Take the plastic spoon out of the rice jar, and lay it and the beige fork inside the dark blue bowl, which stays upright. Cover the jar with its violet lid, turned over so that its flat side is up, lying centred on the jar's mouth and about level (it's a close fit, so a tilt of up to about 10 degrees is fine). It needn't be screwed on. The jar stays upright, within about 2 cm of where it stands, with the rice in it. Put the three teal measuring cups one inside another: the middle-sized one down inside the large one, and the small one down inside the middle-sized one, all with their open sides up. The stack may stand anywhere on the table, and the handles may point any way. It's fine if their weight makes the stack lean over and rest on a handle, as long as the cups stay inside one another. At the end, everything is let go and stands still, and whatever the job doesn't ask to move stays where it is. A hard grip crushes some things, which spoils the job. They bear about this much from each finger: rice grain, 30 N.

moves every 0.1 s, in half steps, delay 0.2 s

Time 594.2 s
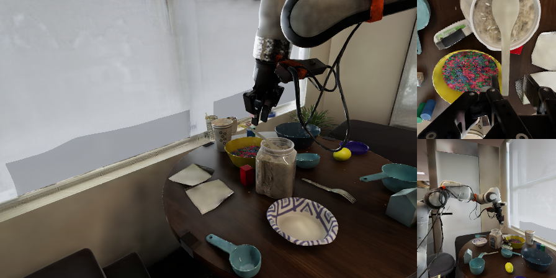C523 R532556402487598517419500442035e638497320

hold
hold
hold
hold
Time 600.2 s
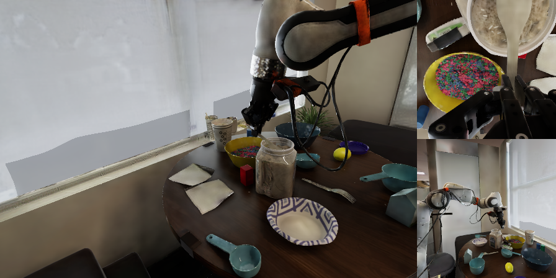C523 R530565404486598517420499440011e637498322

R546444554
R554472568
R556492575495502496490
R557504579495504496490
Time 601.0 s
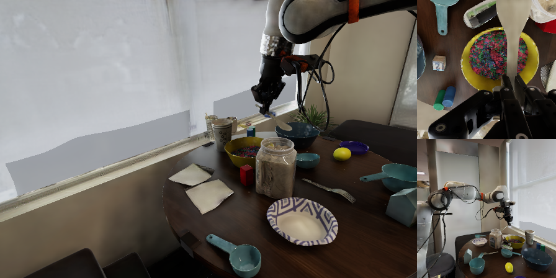C523 R541555422486598517419499441011e636499327

R558516575
R556518575
R555522576498504499490
R555524578
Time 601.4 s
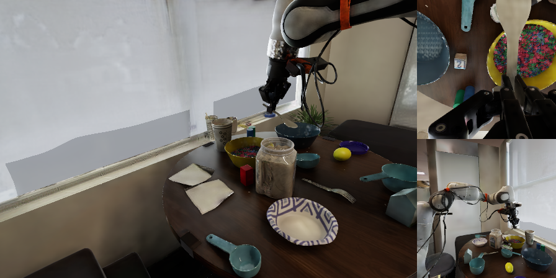C523 R549559434488598517418500443011e636501331

R554526580499506502490
R553528578
R553530578501506503490
R554530576
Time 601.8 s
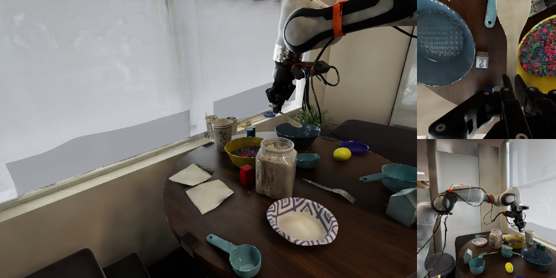C523 R558563445489598516417500444011e636503336

R552534573502506501490
R552536573502506501490
R553540571500506500490
R551544571500506500490
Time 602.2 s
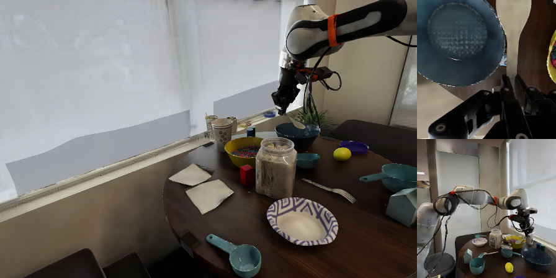C523 R566570456489598517415500447011e635506341

R550548568501506503490
R548552568501506503490
R541558555501508503490
R532556544502508501490
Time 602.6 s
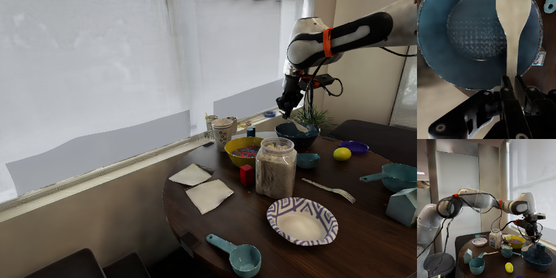C523 R574578466490598517414500449011e635510347

R523550533502506501490
R516540522
R514528515499504502490
R514520509
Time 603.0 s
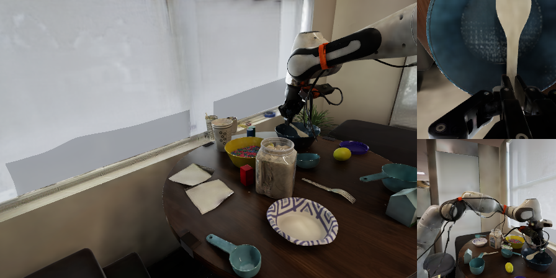C523 R578587472491598518412501452011e634513351

R513516506
R510514503
R510514501
R509516499
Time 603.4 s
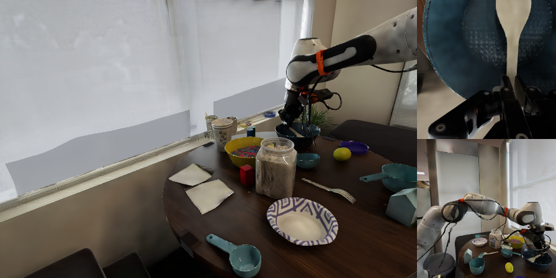C523 R578592474491598518412501453011e633515353

R511516497
R511516497
R511508497
R512504495
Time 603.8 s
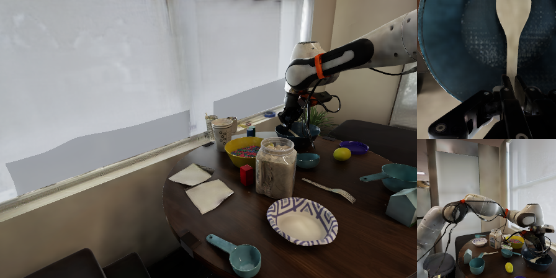C523 R578594474491598518412501453011e633516353

R513502494
R513502494
R513502494
R513502494
R513502494
R511502493
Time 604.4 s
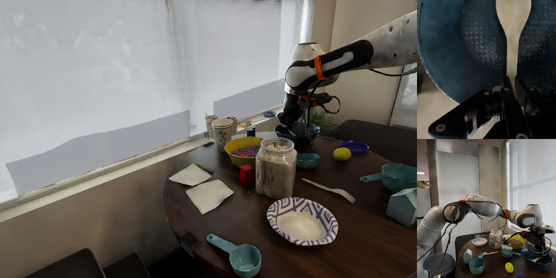C523 R578595475491598518412501453011e633516353

R509502492
R504498493
R498492493
R495492494
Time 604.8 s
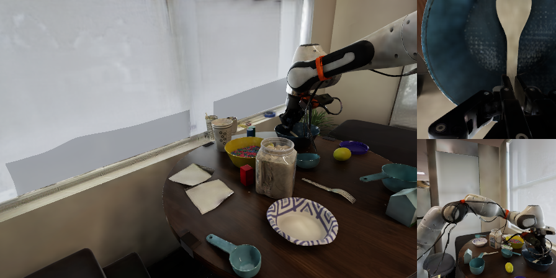C523 R580596474491598518412500453011e634516353

R495492496
R494494498
R496496501
R499498502
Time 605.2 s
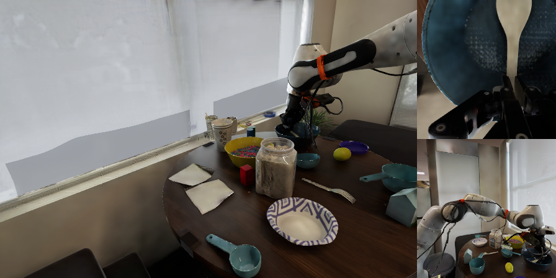C523 R580596474491598518412500453010e634515353

hold
hold
R501500503500502500527
R501500503500502500527
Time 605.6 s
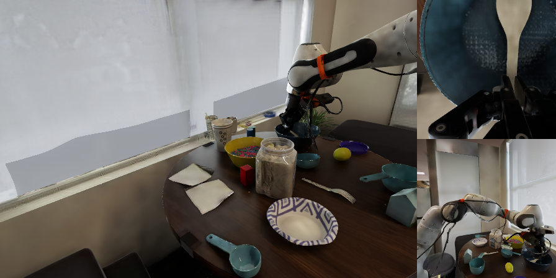C523 R579595473490598518412500453010e634515353

R501500503500500500527
R499500502500500500518
R499500502500500500509
hold
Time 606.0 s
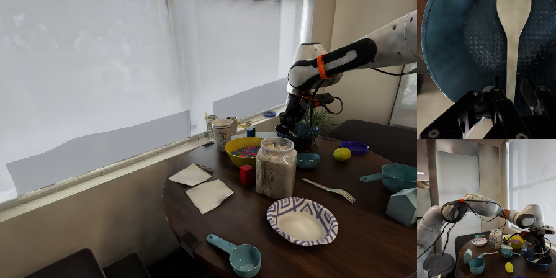C523 R580595474490598518412500453033e634515353

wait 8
R499470485
R497440470
R497418436499502497500
R499404403495504496500
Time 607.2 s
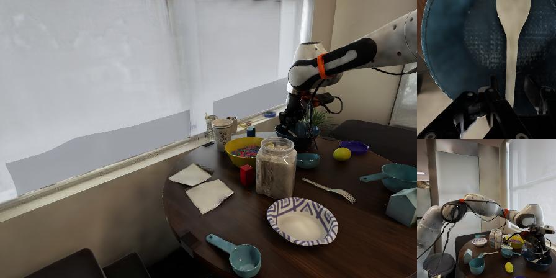C523 R579594474490598518412500453038e634514352

R500422382492506493500
R502444375490506491500
R505468380490506491500
R503492384490506491500
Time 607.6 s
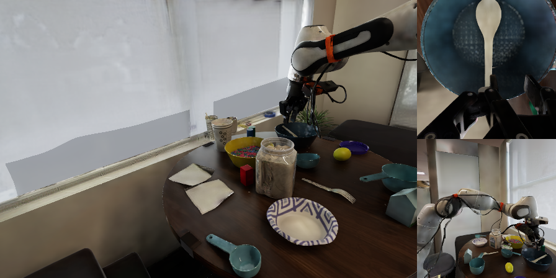C523 R577582466489598517412498453038e636509346

R501506385492508491500
R500514389492508491500
R494530393492508491500
R493540403492506491500
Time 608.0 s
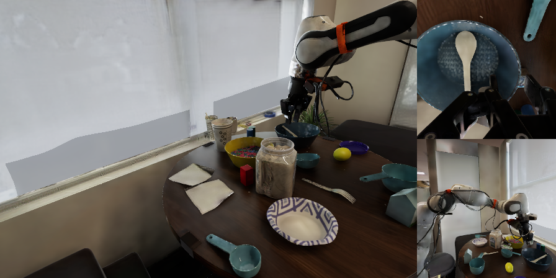C523 R574577450491599513411498455038e639502337

R493546416494506492500
R497540436496506492500
R503540459500506494500
R506536475501506496500
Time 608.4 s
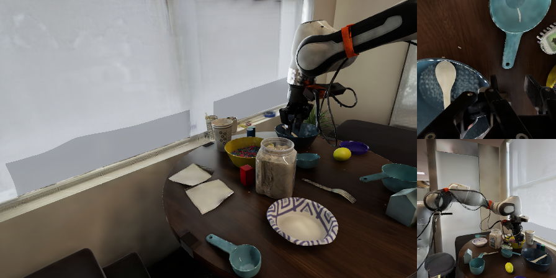C523 R570582436493599508410498456038e640500332

R507536483501506496500
R508532488501506496500
R506528489501504496500
R501526492501504496500
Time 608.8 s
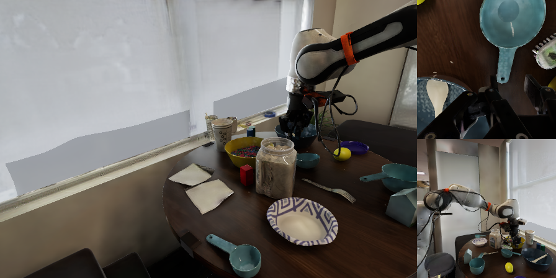C523 R569587433495600506410498457038e640500331

R500526494501504496500
R497526495503504497500
R497528497503504497500
R498524499503504497500
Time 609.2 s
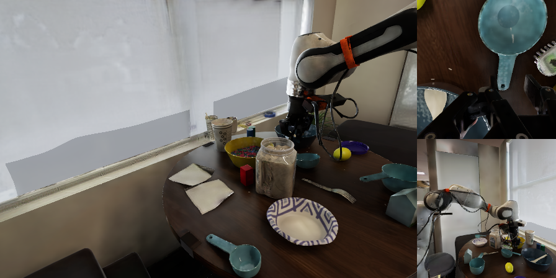C523 R569590431495600505410498457038e640500331

R500518500503504497500
R501514503503504497500
R501510503503504497500
R501510503503504497500
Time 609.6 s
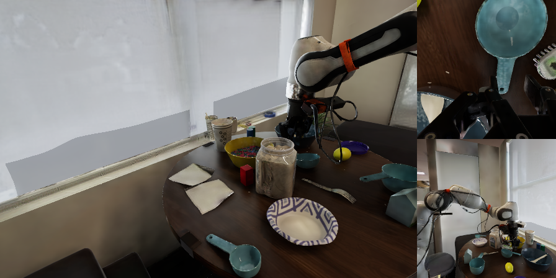C523 R569592431496600505410498457038e640500331

R501510503
R501510503
R503508503
R503504503
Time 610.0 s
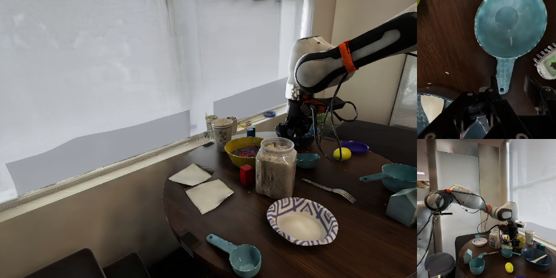C523 R569592431496600505409499458038e640500331

R505502504
R503498503
hold
hold
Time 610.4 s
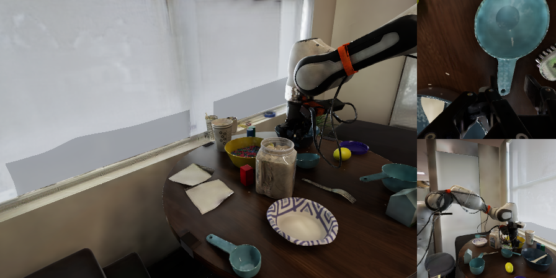C523 R569593431497600506409500459038e639500332

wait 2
R500514500500500500493
R500526500500500500493
R500536500
R501538498
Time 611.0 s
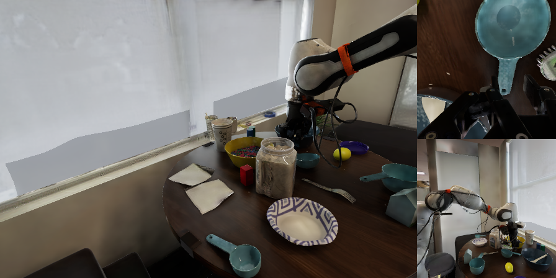C523 R569594431497600506409500459033e639500332

R501532498
R500526500
R500522500
R500520500
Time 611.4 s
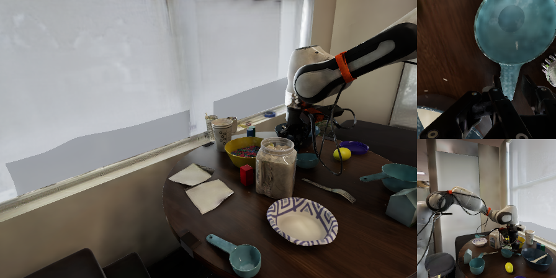C523 R569599431497600506409500459031e638501332

R500522500
R500518500
R500514500
R500508500
